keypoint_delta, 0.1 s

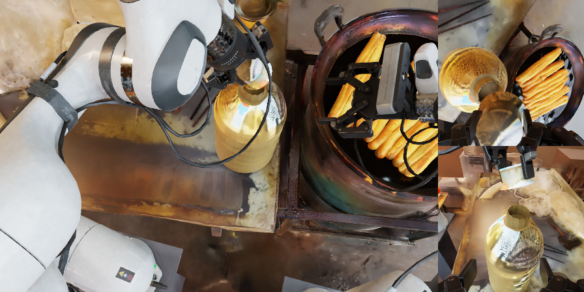R 210 694 359, -78 57 26, 23 -12 97, 82. L 64 647 403, 44 87 20, 75 -48 46, 60. Camera 1106, 0 94 35, 100 0 0

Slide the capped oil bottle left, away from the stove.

R496516497540544489549550497 L526504519436542472497491497
